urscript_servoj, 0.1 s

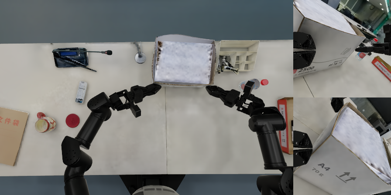R joints -48 -56 59 -64 -69 25 48, 556 -298 143, 43 74 -52, 57 -67 -47, 0. L joints -53 27 -75 -50 2 -39 -19, 560 -28 150, 31 -89 -34, -68 4 -73, 0. Camera 474 30 1172, 3 1 -100, 0 -100 -1
servoj([-0.8399, -0.9836, 1.0245, -1.1103, -1.2113, 0.4308, 0.8411]) # right
rq_move(255) # right
servoj([-0.9304, 0.4785, -1.3033, -0.8685, 0.0272, -0.6747, -0.3305]) # left
rq_move(255) # left

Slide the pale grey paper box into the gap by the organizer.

servoj([-0.8543, -0.9719, 1.0150, -1.0988, -1.2061, 0.4157, 0.8338]) # right
servoj([-0.9316, 0.4758, -1.2984, -0.8610, 0.0258, -0.6731, -0.3174]) # left
